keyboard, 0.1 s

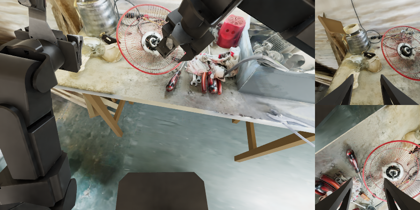R 45 256 313, -32 91 25, -68 -41 61, 52. L -214 215 314, 3 27 96, 97 22 -9, 44. Base. Camera 432, 0 87 50, 100 0 0

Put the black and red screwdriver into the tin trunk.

R> d2 f14 w4 q1 l6
